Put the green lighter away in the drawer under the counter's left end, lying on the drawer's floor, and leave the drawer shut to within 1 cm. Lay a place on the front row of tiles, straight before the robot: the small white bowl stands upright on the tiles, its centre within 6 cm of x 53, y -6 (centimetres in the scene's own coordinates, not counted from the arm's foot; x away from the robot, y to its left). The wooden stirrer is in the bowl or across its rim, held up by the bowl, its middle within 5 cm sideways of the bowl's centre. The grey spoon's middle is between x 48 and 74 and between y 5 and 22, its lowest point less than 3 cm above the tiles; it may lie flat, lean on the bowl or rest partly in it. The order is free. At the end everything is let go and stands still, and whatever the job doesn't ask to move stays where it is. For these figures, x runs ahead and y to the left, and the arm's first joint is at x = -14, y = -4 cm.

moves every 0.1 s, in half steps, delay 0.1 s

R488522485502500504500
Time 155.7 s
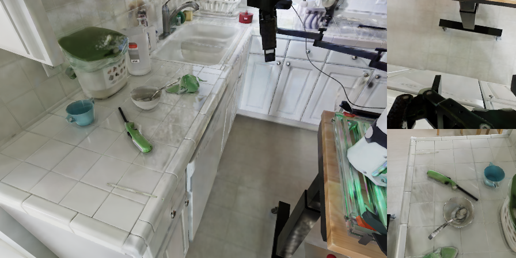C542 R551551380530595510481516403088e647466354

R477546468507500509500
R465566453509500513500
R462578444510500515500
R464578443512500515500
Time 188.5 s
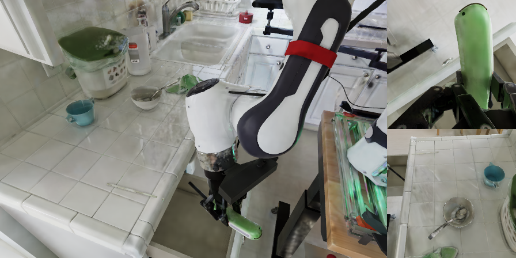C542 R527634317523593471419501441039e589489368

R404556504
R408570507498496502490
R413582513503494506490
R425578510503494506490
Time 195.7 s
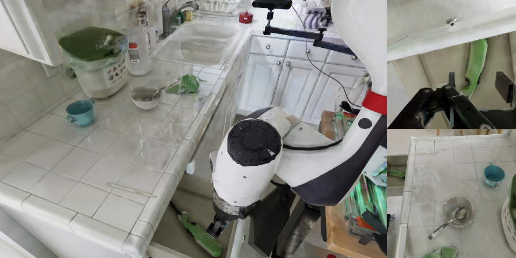C542 R524634315499598518442514420056e596485342

R552488457527470507485
R537496466521476506486
R542502456521474508489
R543504449525470510489
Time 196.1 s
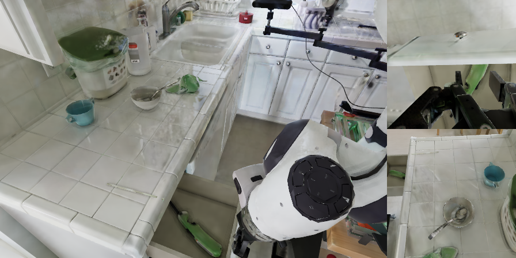C542 R533633309493595530453524415041e602483336

R530502461519476508490
R532520459521476510489
R528538459525472512489
R517566470524476516480
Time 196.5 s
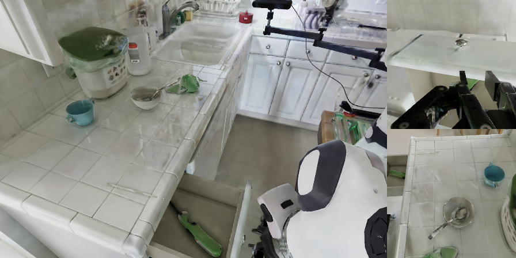C542 R540633304484591539464532412026e604483331

R510594475520482516490
R500614482518486516492
R488594485511492511500
R476598482509492513492
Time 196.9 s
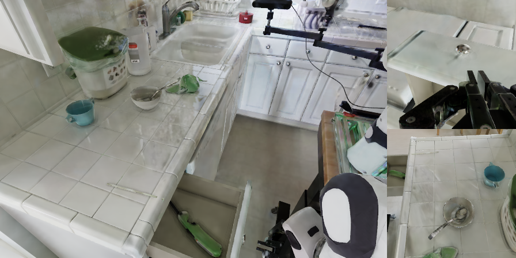C542 R545642303473584547469539413011e604488323

R468600477510490515492
R468610477510490517492
R473594475507492511500
R474600477507492509500
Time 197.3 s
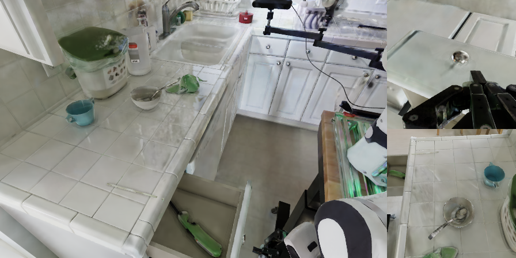C542 R544653305466579551469541415003e601496315

R468604481505492510500
R468586483503494508490
R460572486501496506497
R454558487
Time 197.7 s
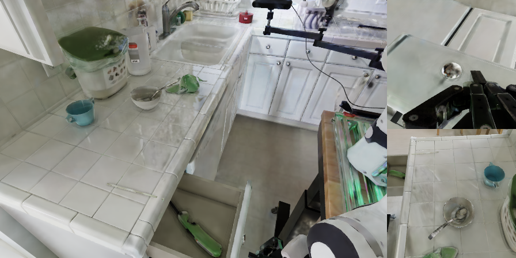C542 R543663305463576553468543415001e598505309

R446542487
R443534490
R437530494
R430530499498494498500
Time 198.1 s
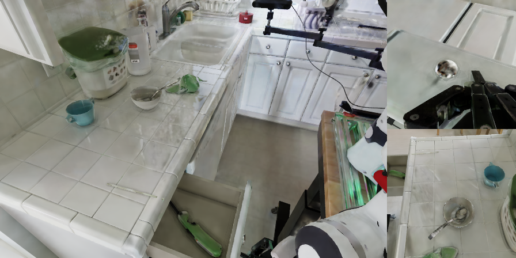C542 R538665307461575553467543416000e596509308

R414532507498494496500
R395532515500494496500
R389532517500494498500
R381532520500494498500
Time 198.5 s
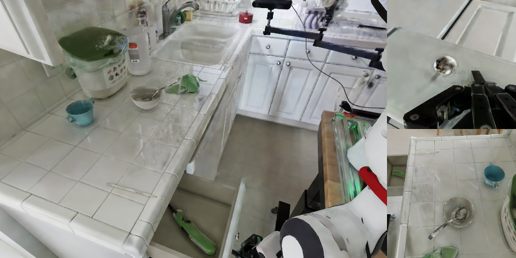C542 R530665309462576553467542415000e593510310

R379532520500494500500
R379532520500494500500
R377532520500494500500
R375532521500492500500
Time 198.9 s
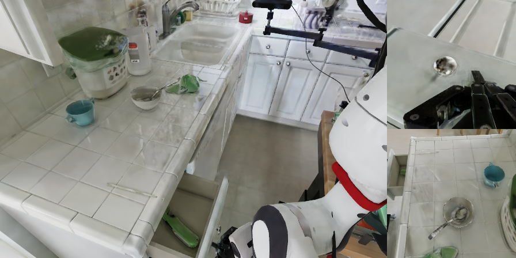C542 R517665314462576553467542415000e588513313

R377532520500492500500
R375532521500494500500
R375532521500494500500
R381532518
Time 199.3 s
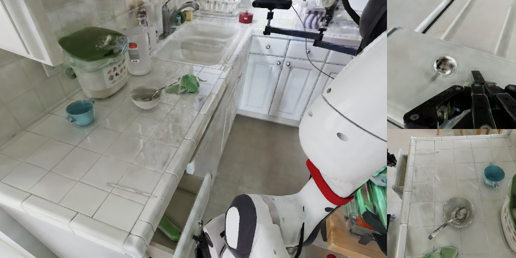C542 R503665319462576552468542415000e583517317

R391532515
R404532510
R428532501
R439532496
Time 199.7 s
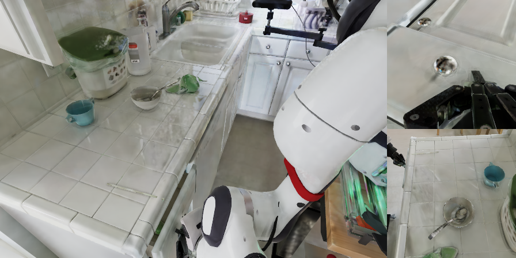C542 R491665324460575553468542415000e578521321

R447532493
R457532488
R459532488
R459532490
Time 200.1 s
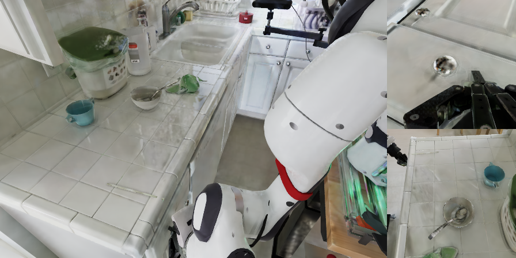C542 R486666325460575553468542415000e577524322

R461532490
R459532490
R459532490
R459532490
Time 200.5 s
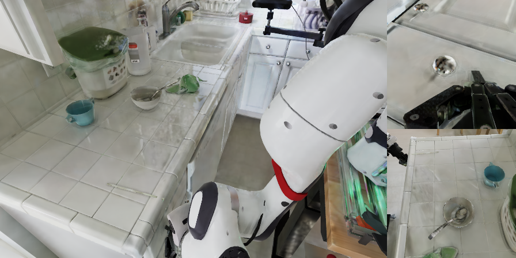C542 R483666326460575553468543415000e576525323

R463532490
R465530489
R465530489
R465528491
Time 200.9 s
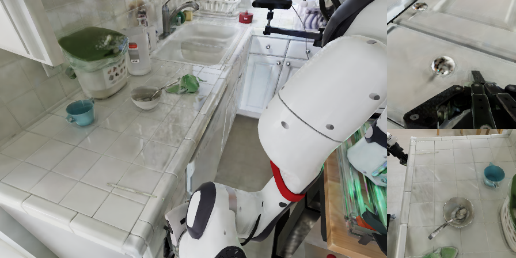C542 R483666326460575552469542415000e576525323

R465528491
R465528491
R465528491
R465528491
R465528491
R501498490
R537466490
R559424490
R579386488
R580356498491500493500
R575342510485504487500
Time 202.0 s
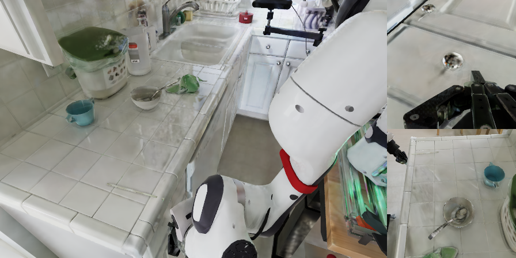C542 R486660326461576552468542415000e578519323

R567340529478506480500
R562346540471508475500
R550360555467506471500
R539372566465504471500
